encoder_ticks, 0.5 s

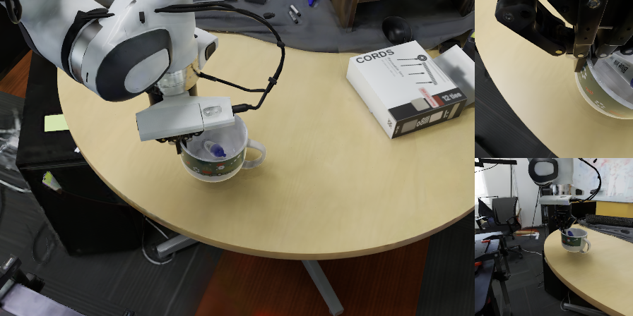R joints 14 23 -17 -136 17 158 -54, 506 -46 98, 2 0 -100, 59 -81 1, 6. Camera 31 -356 814, 55 24 -80, 40 -92 0
2206,2314,1856,506,2238,3840,1428,6

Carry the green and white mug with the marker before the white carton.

2221,2367,1799,584,2287,3781,1661,0
